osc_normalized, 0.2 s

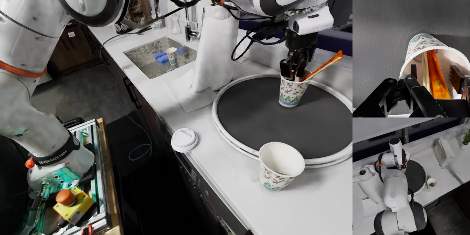R 788 -173 124, 12 -11 -99, 98 19 9, 50. Camera 282 -495 476, 19 71 -68, 91 -39 -16

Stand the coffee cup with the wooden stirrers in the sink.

[-0.001, 0.000, 0.166, 0.000, 0.000, 0.000, -0.14]
